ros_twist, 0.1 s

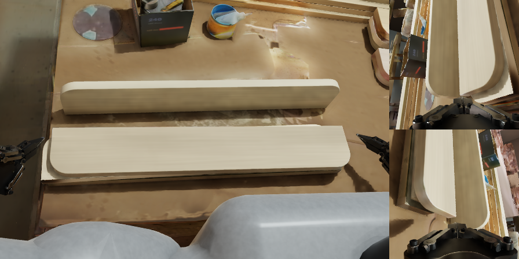R 323 -282 74, 76 50 -42, 48 0 88, 0. L 312 372 77, 76 -48 -43, -50 -1 -87, 0. Camera -15 205 741, 46 -16 -87, -7 -99 15

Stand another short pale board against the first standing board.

right_twist: {linear: {x: -0.019, y: -0.001, z: 0.001}, angular: {x: 0.02, y: 0.07, z: -0.01}}
right_gripper: {position: 0.000}
left_twist: {linear: {x: -0.017, y: -0.002, z: 0.003}, angular: {x: -0.01, y: -0.05, z: -0.05}}
left_gripper: {position: 0.000}
